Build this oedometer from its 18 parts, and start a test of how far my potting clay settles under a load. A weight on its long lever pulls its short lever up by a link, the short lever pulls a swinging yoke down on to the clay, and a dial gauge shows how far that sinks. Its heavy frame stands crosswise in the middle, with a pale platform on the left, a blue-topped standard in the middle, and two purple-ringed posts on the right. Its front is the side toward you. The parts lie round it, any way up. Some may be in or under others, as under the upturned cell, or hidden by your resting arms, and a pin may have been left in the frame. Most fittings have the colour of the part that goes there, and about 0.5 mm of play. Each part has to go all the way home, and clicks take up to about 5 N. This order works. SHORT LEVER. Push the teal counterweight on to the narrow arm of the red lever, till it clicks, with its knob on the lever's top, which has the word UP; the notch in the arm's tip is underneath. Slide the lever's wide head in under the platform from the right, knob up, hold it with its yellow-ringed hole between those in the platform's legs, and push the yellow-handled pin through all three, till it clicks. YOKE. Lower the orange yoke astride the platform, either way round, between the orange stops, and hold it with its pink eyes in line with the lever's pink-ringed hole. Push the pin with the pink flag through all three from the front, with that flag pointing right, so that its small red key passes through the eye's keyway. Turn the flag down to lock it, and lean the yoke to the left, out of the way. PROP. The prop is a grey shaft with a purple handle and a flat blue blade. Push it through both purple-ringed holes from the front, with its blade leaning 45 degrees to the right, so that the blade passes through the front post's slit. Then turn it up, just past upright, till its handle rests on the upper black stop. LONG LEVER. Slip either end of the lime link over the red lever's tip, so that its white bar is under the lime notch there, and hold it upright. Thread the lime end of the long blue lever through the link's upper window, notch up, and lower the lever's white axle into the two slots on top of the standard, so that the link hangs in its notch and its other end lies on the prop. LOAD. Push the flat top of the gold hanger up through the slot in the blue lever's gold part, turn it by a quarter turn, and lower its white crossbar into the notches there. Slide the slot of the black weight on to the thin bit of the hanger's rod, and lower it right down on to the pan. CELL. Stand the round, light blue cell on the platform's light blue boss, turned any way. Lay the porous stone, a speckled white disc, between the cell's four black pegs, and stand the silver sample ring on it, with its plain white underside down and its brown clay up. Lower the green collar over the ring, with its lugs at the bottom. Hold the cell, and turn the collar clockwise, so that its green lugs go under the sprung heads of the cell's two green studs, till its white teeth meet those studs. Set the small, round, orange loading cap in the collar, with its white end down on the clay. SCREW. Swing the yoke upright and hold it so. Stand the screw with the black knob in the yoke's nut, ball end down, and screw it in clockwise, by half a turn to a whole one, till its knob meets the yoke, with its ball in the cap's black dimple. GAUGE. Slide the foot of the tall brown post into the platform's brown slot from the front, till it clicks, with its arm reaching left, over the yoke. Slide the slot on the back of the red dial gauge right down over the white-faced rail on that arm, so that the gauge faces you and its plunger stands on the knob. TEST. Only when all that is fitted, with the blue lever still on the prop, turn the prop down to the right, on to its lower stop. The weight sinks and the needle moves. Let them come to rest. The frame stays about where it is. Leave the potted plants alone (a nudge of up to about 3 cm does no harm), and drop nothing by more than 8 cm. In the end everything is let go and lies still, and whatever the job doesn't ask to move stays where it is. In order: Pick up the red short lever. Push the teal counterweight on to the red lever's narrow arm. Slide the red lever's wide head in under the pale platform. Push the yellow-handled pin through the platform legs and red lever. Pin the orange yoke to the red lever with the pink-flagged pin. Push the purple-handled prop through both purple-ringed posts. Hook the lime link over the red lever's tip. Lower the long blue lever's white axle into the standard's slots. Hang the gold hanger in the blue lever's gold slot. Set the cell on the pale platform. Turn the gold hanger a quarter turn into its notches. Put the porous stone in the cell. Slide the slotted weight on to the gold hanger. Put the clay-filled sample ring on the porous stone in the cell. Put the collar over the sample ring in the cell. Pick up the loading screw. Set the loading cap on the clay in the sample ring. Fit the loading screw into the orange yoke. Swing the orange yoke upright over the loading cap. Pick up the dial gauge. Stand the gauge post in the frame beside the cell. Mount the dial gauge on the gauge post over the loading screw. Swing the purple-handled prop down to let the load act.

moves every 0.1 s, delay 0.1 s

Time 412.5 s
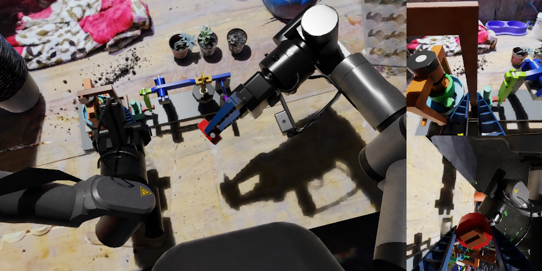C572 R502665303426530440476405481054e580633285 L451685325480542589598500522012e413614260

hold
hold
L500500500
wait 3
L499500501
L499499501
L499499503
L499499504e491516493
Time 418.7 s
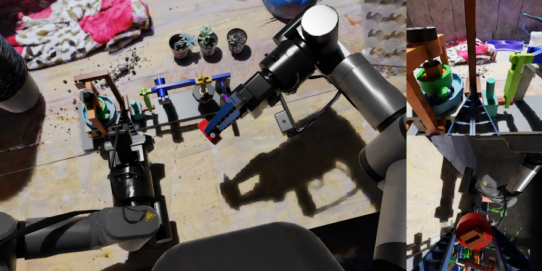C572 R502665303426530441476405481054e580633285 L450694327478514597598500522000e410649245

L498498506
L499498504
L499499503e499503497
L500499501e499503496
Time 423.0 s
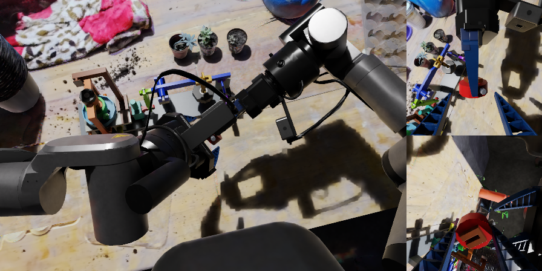C572 R502665303424539448480410462054e588630283 L500660300539577550561519423068e409609257

L505510507
L505511506
L504509505
L503507505
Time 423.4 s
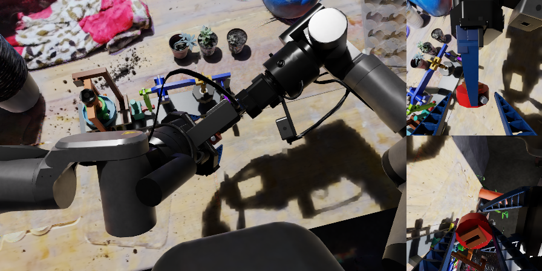C572 R502665303424539448480410462054e588630283 L501663302539577550561519423068e411611259

L503506505
L503506505
L503505504
L502504503
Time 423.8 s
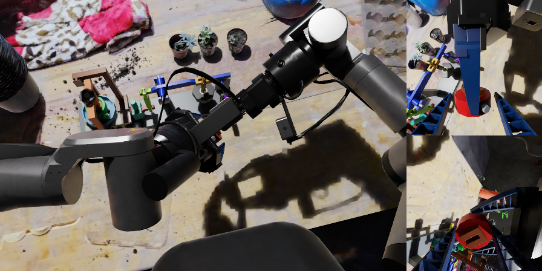C572 R502665303424539448480410462054e588630283 L503666304539577550562519423068e412613260

L502504503
L501503502500500500460
L501501501500500500460
L500500501500500500460
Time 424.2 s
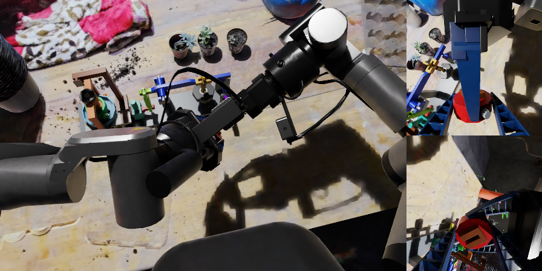C572 R502665303424539448480410462054e588630283 L503667305539577550561519423054e413614260

L500500501500500500460
L500500501500500500460
L500500501500500500460
hold
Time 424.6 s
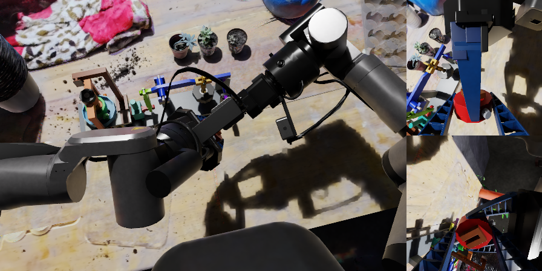C572 R502665303424539448480410462054e588630283 L503667305539577550561519423054e413614260

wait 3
R500500500500499500514
R500500500500499500513
R500500500500500500511
hold
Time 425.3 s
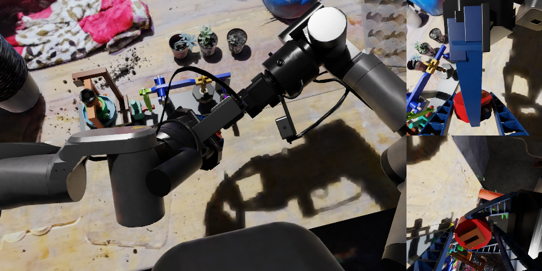C572 R501665303424539448480410461064e587630283 L503667305539577550561519423054e413614260

hold
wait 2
R511495507
R521490513
R522487517
